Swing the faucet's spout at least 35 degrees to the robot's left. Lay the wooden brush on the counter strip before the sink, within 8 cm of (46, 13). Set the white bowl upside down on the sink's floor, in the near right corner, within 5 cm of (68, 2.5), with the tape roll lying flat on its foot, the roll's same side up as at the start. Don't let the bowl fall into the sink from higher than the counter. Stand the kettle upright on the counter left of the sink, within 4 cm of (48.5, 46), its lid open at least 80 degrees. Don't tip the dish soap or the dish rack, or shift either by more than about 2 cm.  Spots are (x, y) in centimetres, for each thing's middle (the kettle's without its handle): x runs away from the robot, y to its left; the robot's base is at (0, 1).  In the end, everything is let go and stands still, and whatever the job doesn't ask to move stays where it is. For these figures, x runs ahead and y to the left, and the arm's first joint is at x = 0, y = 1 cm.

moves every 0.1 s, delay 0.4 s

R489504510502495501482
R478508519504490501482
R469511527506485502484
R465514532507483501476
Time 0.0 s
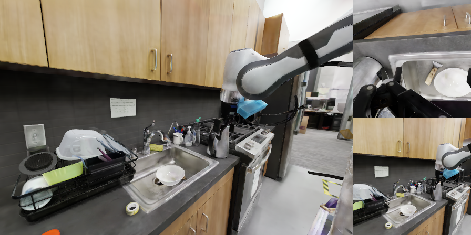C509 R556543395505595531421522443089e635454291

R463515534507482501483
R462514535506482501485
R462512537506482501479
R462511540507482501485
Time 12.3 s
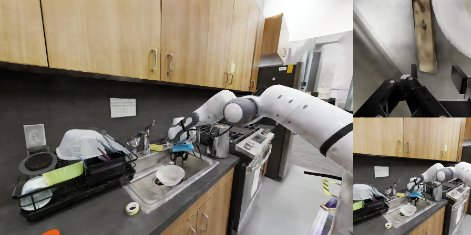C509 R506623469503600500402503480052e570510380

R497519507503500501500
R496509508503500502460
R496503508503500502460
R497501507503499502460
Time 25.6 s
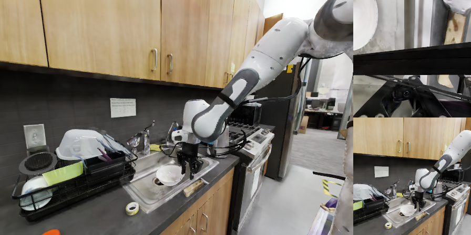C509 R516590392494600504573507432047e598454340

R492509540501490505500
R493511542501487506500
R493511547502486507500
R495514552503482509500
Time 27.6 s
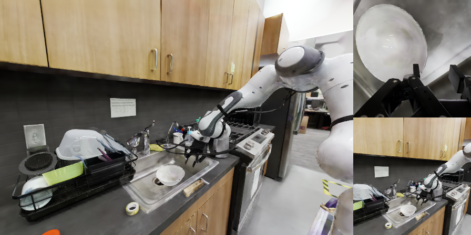C509 R521604438461592497592538498047e612473377

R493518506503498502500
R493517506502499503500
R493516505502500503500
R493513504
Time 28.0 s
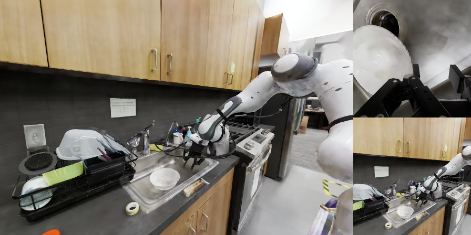C509 R519608438460592496592540502047e613478382

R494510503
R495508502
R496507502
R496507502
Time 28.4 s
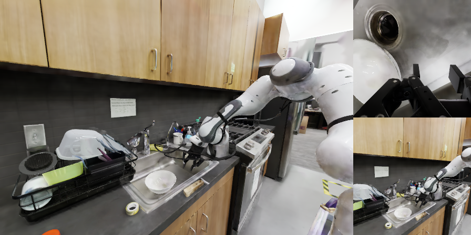C509 R518611439459591496591541503047e614481384

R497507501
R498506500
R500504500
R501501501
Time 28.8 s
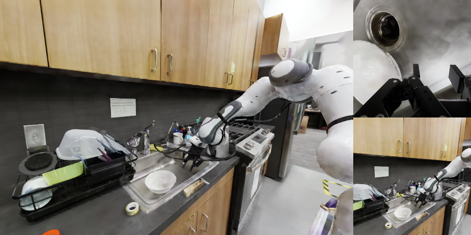C509 R517612440458591497591542504047e614482385

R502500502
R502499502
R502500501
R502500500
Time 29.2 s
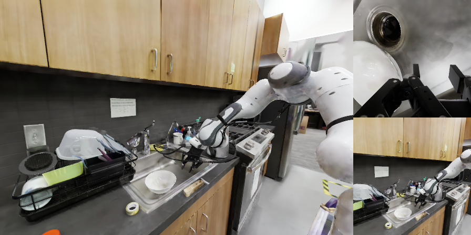C509 R516613440457590498590543504047e614484386

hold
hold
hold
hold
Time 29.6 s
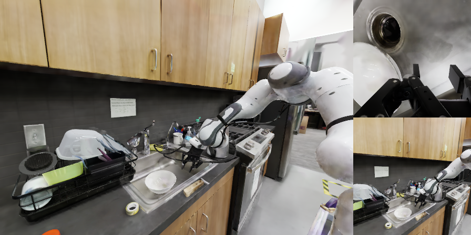C509 R516614440457590498590543504047e614484386

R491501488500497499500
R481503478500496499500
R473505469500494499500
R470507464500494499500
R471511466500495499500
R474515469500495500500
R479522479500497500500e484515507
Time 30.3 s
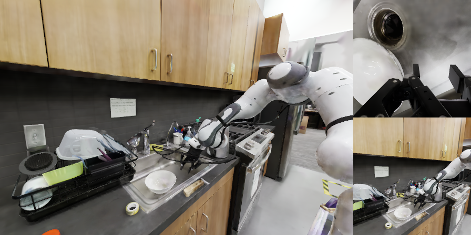C509 R513614437458591497590543506047e612484386

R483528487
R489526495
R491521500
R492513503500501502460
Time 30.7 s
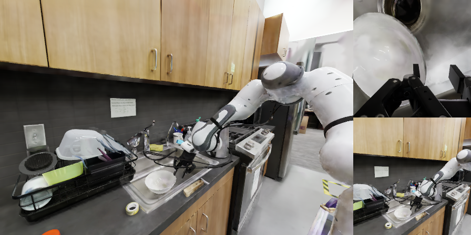C509 R504617427459591494590541512047e605485385

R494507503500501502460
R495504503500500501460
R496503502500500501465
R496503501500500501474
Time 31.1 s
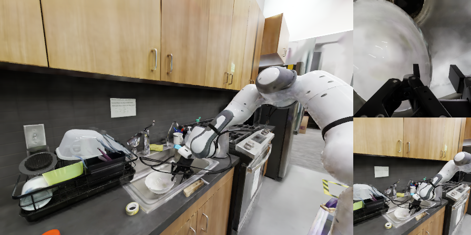C509 R502623424460591494591540513046e601488387

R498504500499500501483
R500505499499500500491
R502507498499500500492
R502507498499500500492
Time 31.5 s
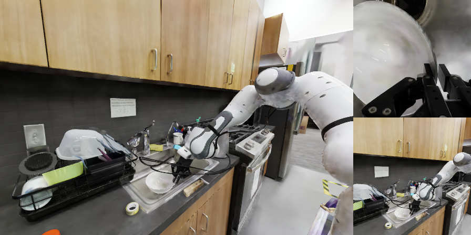C509 R500623425459591495590541513013e601489387

R502507498
R502507498
R502507498
R502507498
